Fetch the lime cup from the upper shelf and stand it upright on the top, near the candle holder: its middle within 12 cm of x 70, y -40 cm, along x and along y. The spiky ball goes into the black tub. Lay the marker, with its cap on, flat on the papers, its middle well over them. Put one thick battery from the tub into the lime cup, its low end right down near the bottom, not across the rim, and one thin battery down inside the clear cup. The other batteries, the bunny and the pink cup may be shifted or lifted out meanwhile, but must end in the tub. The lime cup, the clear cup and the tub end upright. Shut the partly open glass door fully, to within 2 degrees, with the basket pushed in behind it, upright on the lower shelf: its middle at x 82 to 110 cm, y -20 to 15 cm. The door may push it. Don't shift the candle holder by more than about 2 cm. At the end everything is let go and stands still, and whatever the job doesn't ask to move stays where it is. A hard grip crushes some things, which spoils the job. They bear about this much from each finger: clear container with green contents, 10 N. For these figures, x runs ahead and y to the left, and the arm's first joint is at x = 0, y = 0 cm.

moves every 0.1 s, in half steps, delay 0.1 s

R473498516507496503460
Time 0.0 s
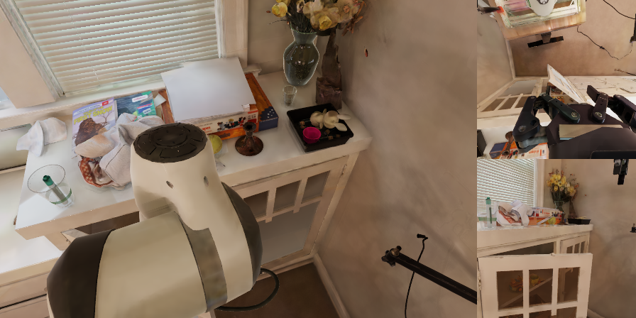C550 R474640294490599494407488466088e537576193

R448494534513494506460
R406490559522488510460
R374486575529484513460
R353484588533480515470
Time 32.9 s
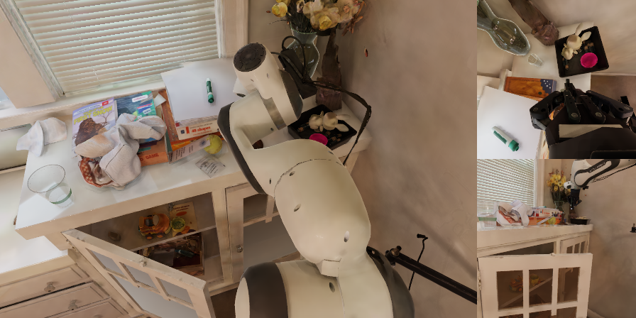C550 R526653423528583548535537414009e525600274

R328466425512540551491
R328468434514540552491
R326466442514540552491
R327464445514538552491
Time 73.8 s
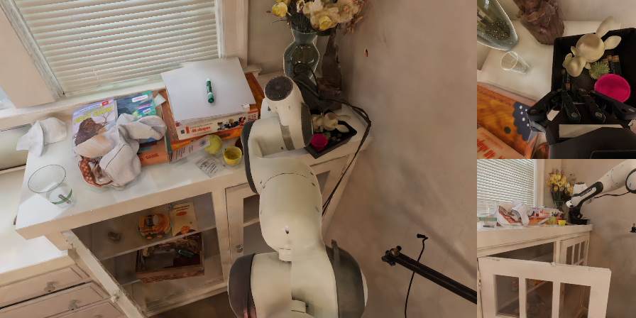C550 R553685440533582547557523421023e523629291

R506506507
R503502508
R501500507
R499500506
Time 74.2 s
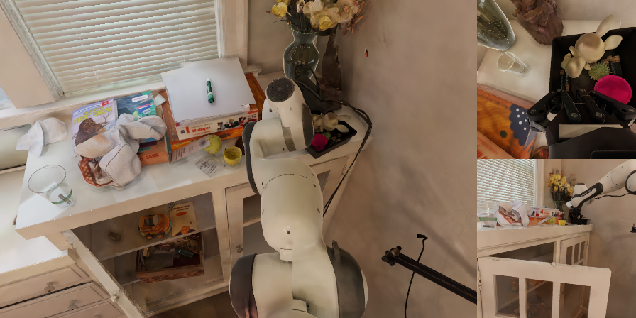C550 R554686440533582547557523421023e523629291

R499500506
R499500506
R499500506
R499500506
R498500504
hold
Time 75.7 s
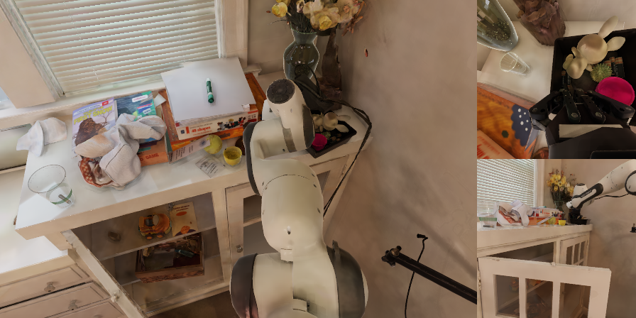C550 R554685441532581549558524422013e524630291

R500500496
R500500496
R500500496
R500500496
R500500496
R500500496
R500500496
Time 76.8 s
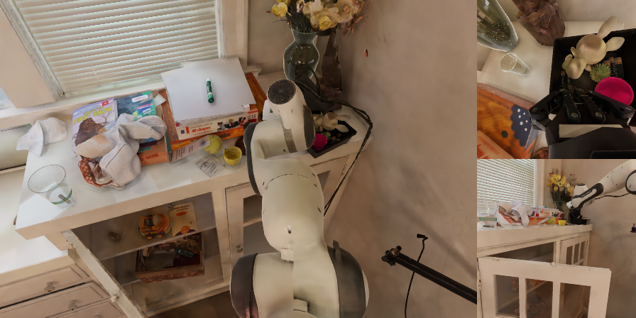C550 R554685441532581549558525422013e524629291

hold
hold
hold
R491484490
R485466480
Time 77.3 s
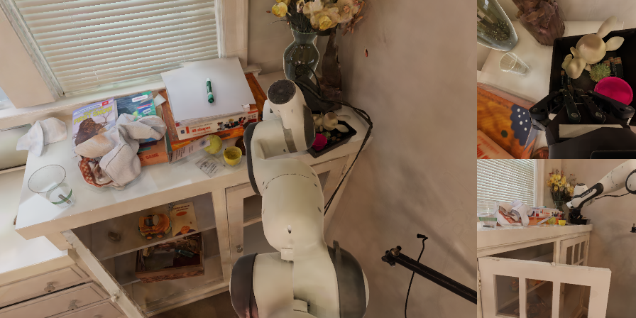C550 R554685441532581549558524422013e523628290

R478436471
R477410463
R474396455502508510490
R472394450502514521490
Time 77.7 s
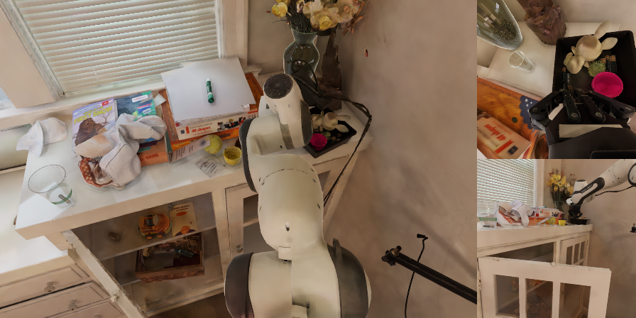C550 R550678438530581549558525423013e522621288

R455398438502528545490
R437400430503538567490
R415416420497550584490
R404432411489556594490
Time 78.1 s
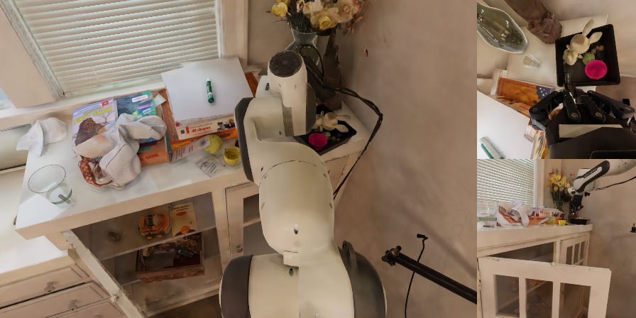C550 R539662429514587547537540416013e522607280

R394456404481560597490
R389472405476562599490
R387494410471562594490
R387508414467560588490
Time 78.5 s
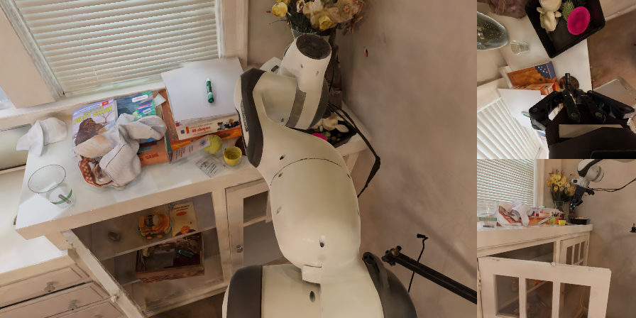C550 R520657415480590538491536407013e523598272

R393522426466552577490
R401530438465544568490
R424528455470534552490
R448524470474528539490
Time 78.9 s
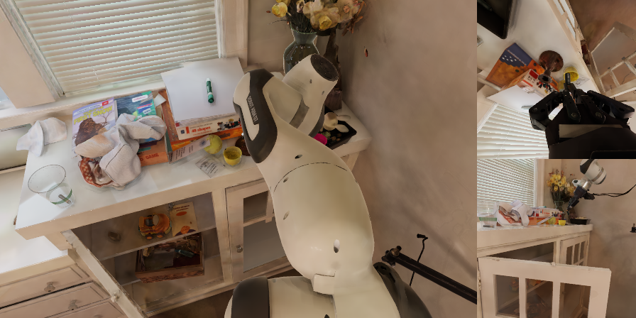C550 R502662405457585530464514408013e524593268

R480508487483520523490
R501494498492514514490
R515484505497510507490
R520480509499508506490
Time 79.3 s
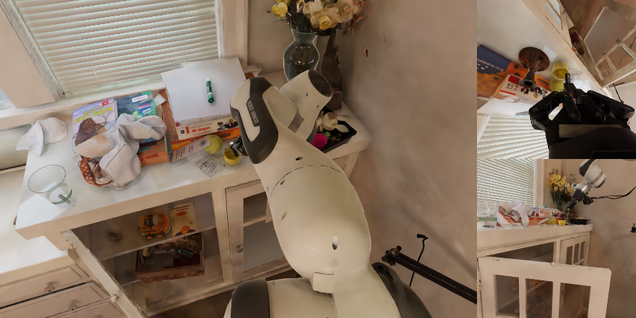C550 R495667401449582526457501410013e524593267

R522480510500508504490
R521482512500506504490
R517486510
R511490509
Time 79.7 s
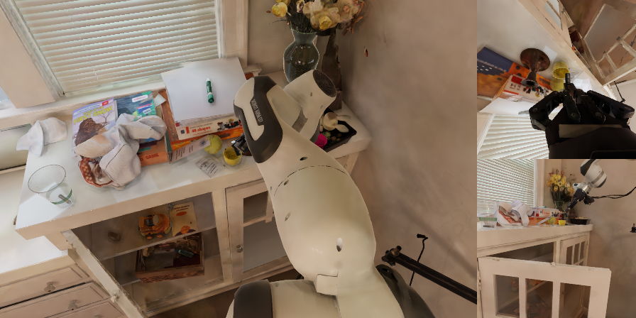C550 R497665401448581527455501411013e524592267

R503494508
R499496508
R497500507
R499502508
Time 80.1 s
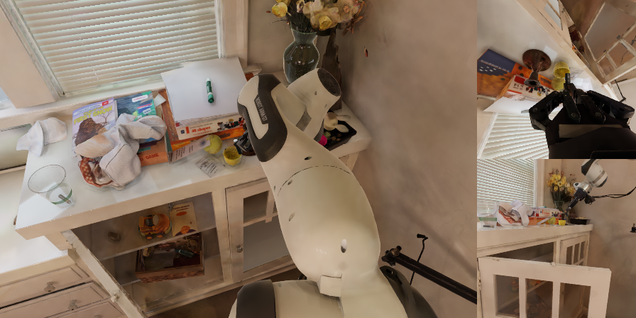C550 R498664401448581527454500411013e525592266

R499504506
R501504507
R501506507
R501506507
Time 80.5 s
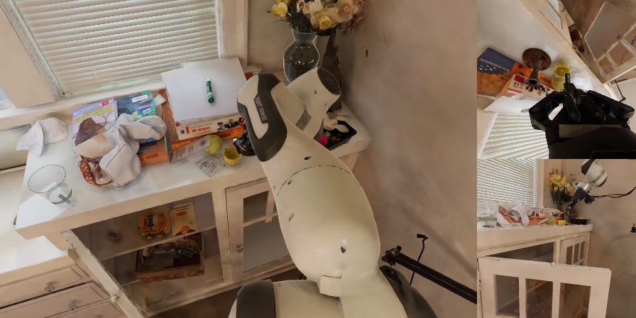C550 R497664402448581527454500411013e525592267

R500504504
hold
hold
hold
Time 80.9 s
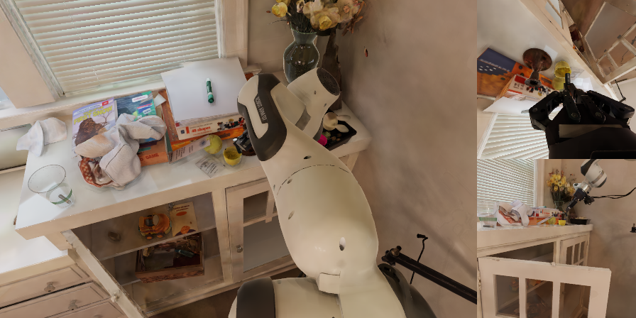C550 R497664403448581527454500411013e525593268

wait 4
R497516503
R492530507
R490542513
R486550518
R485552524
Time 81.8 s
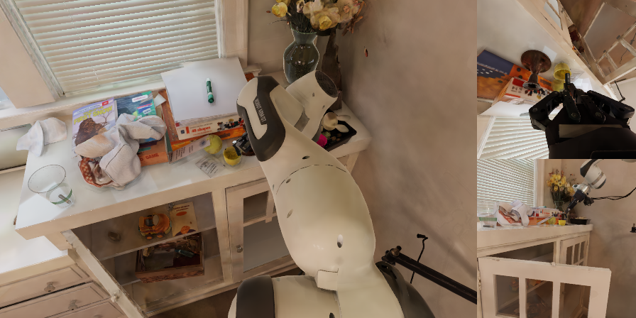C550 R497669402447581525455498411013e525594269

R485550528
R484546530505502498490
R486542531505502498490
R490528526507500499490
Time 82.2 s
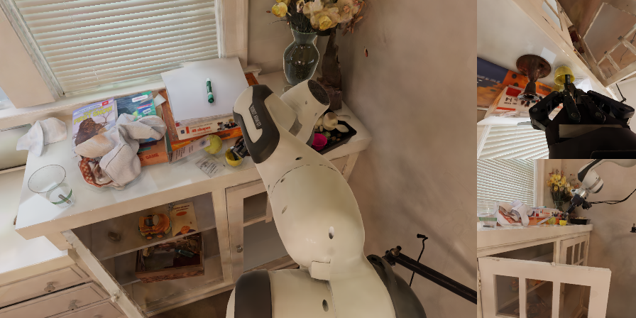C550 R495675404448582525454497411013e524597272

R495516522507500499490
R496504518507500499490
R498500514507500499490
R499498513507500499490
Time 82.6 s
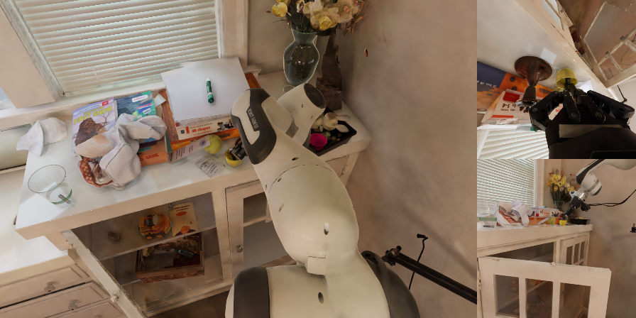C550 R494678405448582525454497411013e524599273

R499500513507500499490
R498502510
R498502505
R499502502
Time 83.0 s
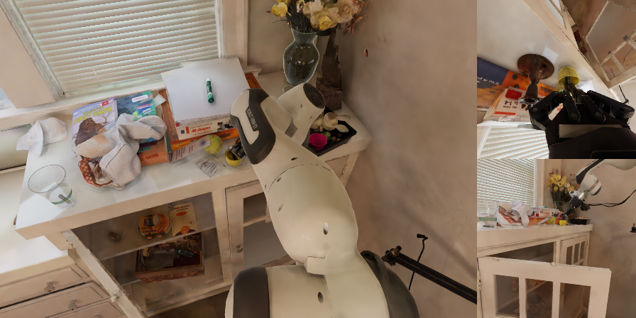C550 R494678407448581526454500411013e524599274

hold
hold
R501500498500500500514
R501500498500500500508
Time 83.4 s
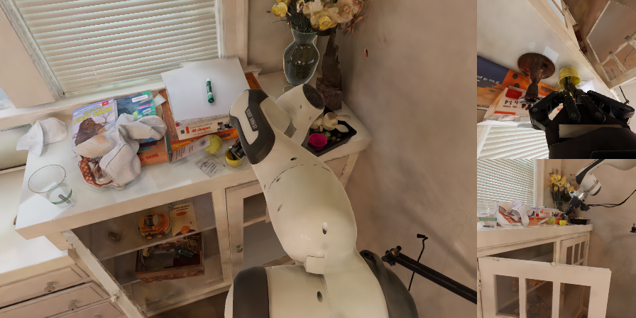C550 R494678407448581527454500411013e524599274

R501500498500500500508
hold
hold
hold
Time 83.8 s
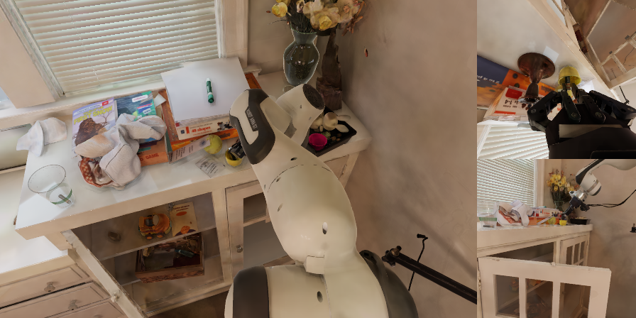C550 R494678407448581527454501411021e524598273

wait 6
R508474488
R515448481
R524418465
R532398448
R529400421494502499500
R524412401490504498500
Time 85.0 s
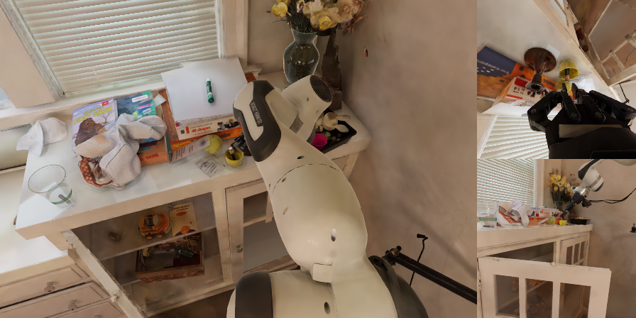C550 R497666405448580530454503411021e525594268

R499452379485508495500
R474484366482510492500
R449516344477514488500
R433532332475516482500
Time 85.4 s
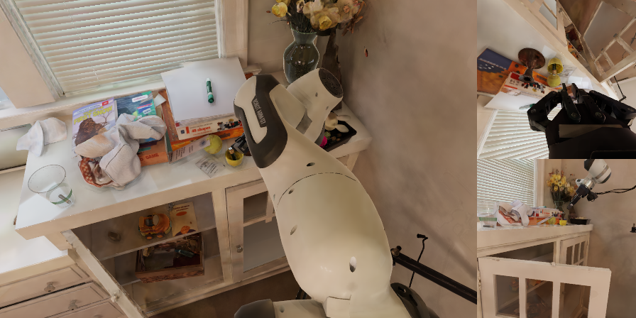C550 R495660393449581528452499412021e524586258

R425538324476518480500
R425536320477520479500
R429534320479520479500
R433532321479520478500
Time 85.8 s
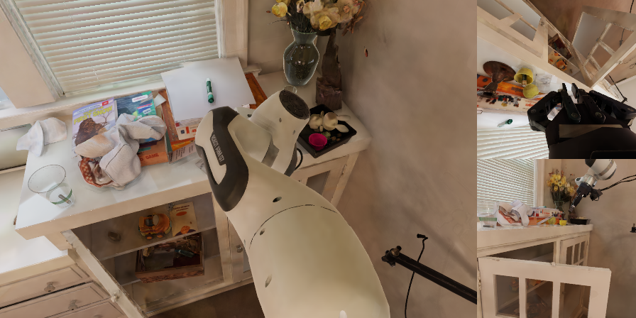C550 R482666371456587520446492416021e520578243

R436532325481520478500
R436532329483520479500
R436534334486518478500
R438538339489516480500
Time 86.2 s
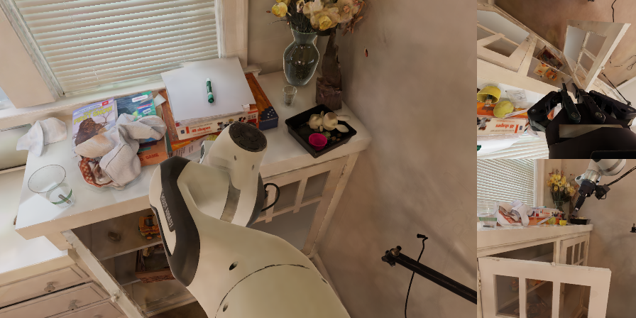C550 R469672346464593513440487421021e518574229

R439544343494512480500
R441548349498508479500
R442550351501504478500
R441550353503504479500
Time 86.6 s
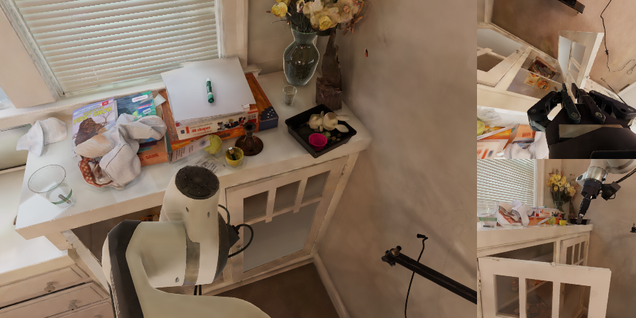C550 R455682319473596508436488424021e517572216

R439550357503502479500
R438550359505502480500
R437550362505502480500
R436550364505502480500
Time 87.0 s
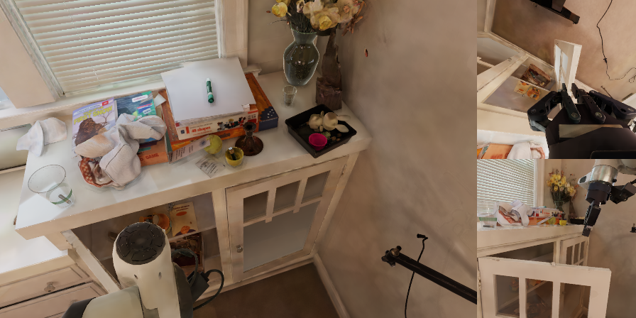C550 R443692296482598506437493423021e516572209

R441556377506502483500
R442562389505502485500
R457574424505502489500
R468584453503504493500
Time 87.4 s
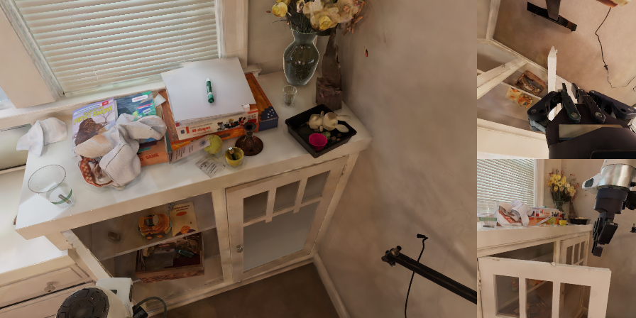C550 R435702277490599507437499422021e514573207

R480590482
R484592497
R491584511
R492574518
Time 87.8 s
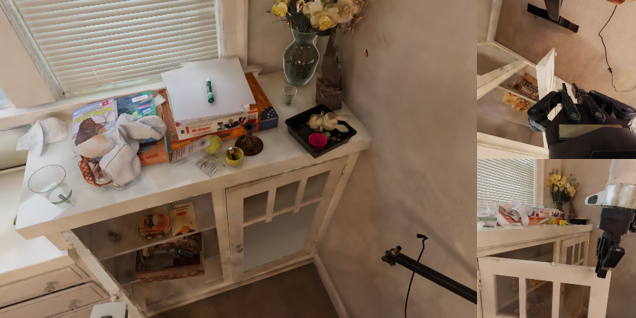C550 R434715274492599509437502423021e509573216

R500550529497506501500
R508528536499508502500
R512510542499510502500
R516498547502510501500
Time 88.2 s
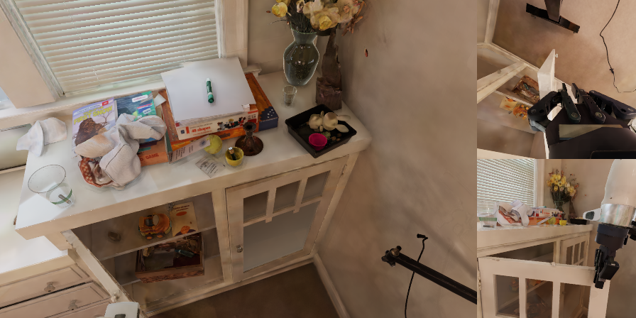C550 R437722277492599507435500424021e507574226

R524494554502512501500
R528492561503512499500
R541492575503516499500
R551492586503522499500
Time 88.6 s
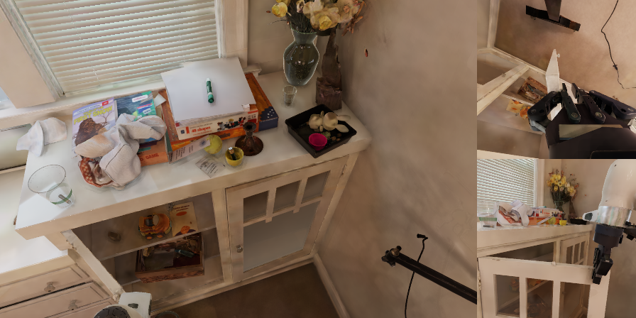C550 R442723283492599508429500429021e508575228

R560492601503524499500
R563492609503526499500
R560492615502526501500
R557494617504528502500
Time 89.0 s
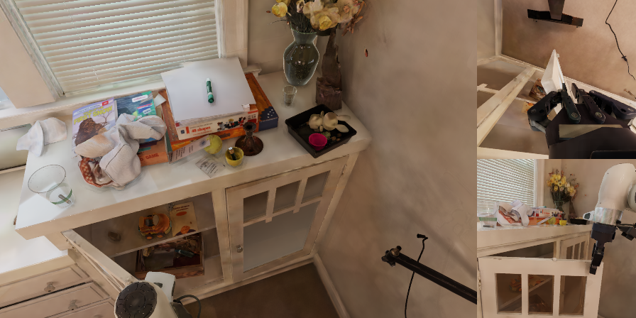C550 R453722297493599510420501440021e510575231

R552498620504526502500
R547500620505524502500
R541500624507524503500
R536502626508524506500
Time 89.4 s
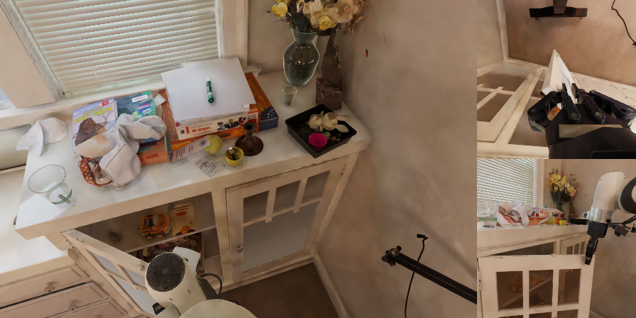C550 R463721312493599514414501450021e513576237

R532502630510522507500
R528502633510520507500
R522504637513518506500
R516506641516516507500
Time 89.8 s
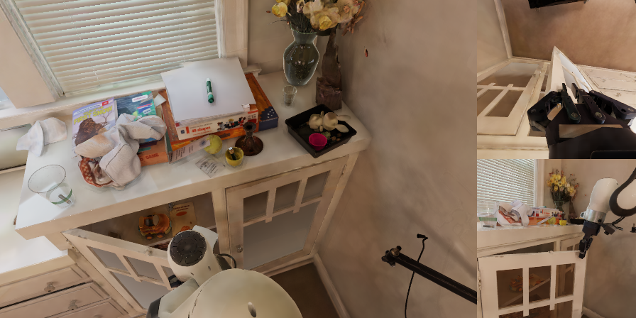C550 R468721327492598519409501458021e514579244

R508510644518516508500
R502512643520514509500
R493514644521512507500
R487514643523510508500
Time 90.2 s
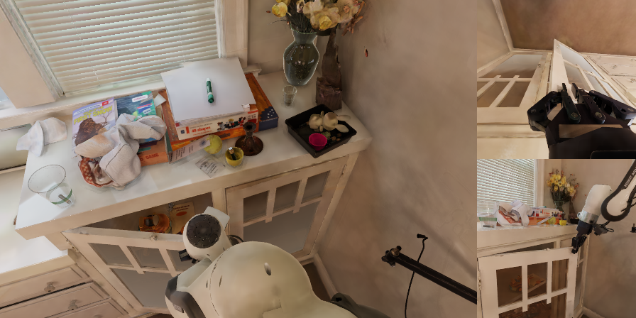C550 R472721348489595531406500465021e515584255

R482514639523508508500
R481514636521508507500
R479514624520506505500
R479514616518506504500
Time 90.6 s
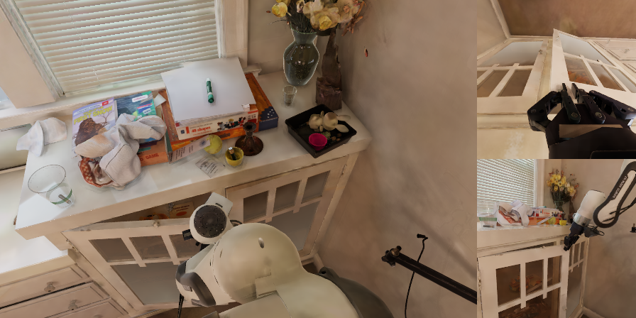C550 R471722363486591540405500468021e513590263

R477512599516504503500
R478512589514504504500
R479510576512502503500
R481508568510502502500
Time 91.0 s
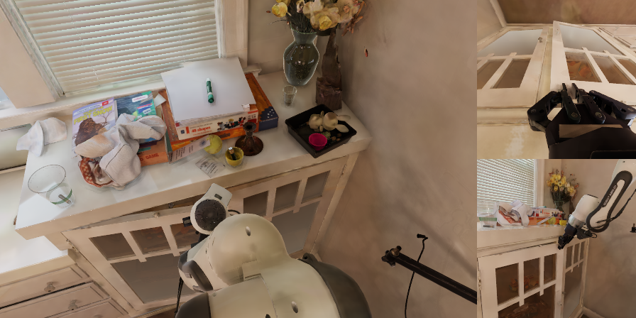C550 R469724376485587547405500469021e510596269

R481504566508502501500
R483504563508502501500
R486504551506502501500
R487502538
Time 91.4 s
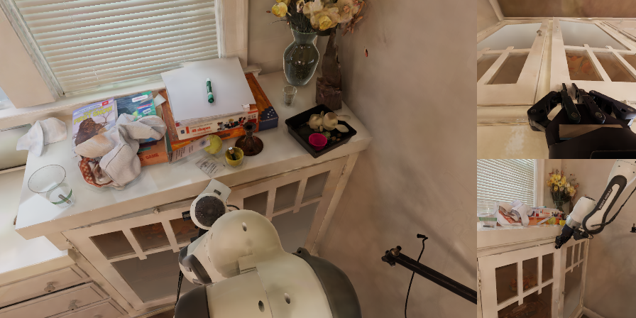C550 R467724381484585550405500469021e509599272

R491502531
R491502525
R492502523
R493502521
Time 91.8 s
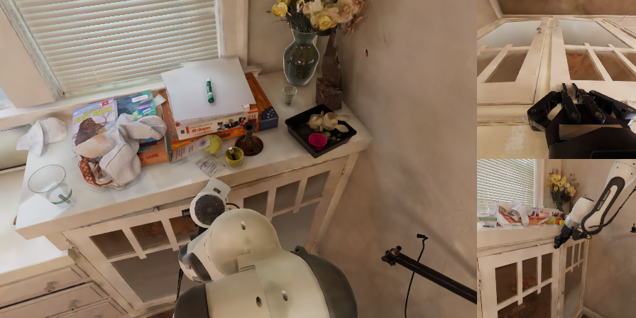C550 R467724383484585551405500470021e508600273

R494502519
R493502515
R497500507
R498500504
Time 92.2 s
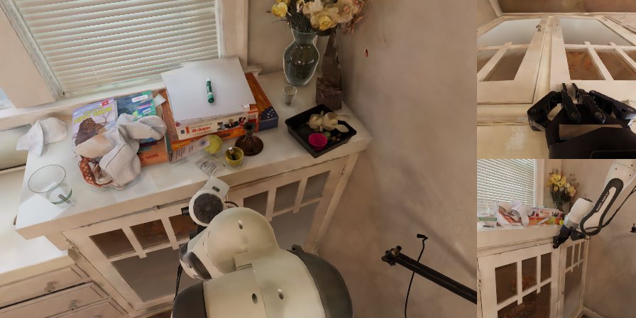C550 R466725385484584551405500470021e507601274

R500498504
R509488475500500500539
R518480449500500500539
R531456411495500498535
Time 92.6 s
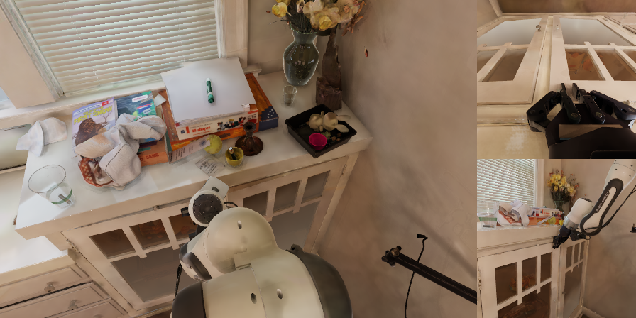C550 R466725385484584552405500470034e508600272

R545434375487500494525
R553406353479500493516
R559392338474500490506
R559400349474498489500
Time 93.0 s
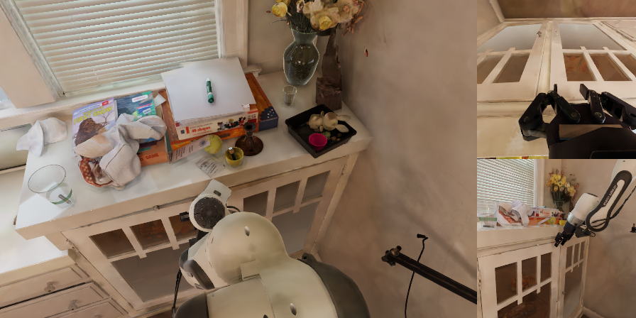C550 R469716374484587547404498471060e511592264

R555420362477498488500
R540454391483496490500
R529482416486496492500
R522498435490496493500
